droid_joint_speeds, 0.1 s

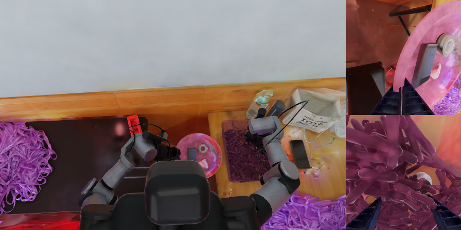R joints -41 -55 34 -58 -58 78 -36, 368 -472 17, -3 -18 -98, -76 -63 14, 78. L joints -32 20 -33 -101 51 80 37, 313 -56 81, 5 -56 -83, 7 -82 56, 4. Camera -15 -10 1331, 42 -2 -91, -5 -100 0

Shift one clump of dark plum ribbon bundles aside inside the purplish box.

[0.00, 0.01, 0.03, -0.06, 0.09, 0.02, 0.10, 0.63, 0.00, 0.00, 0.00, 0.00, 0.00, 0.00, 0.00, 1.00]
